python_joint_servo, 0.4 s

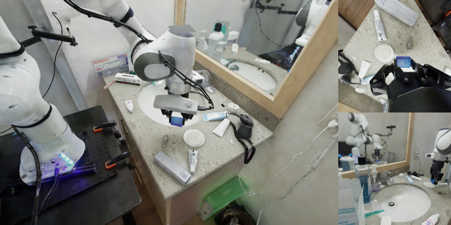R joints -5 2 -14 -147 -1 150 -65, 432 -147 80, 1 -2 -100, -71 70 -2, 52. Camera 167 -515 572, 37 61 -70, 86 -51 2
arm.servo_j([-0.090, 0.034, -0.236, -2.560, -0.016, 2.611, -1.128])
arm.gripper.move(0.052)

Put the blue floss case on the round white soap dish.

arm.servo_j([-0.153, 0.211, -0.240, -2.360, 0.086, 2.570, -1.292])
arm.gripper.move(0.012)
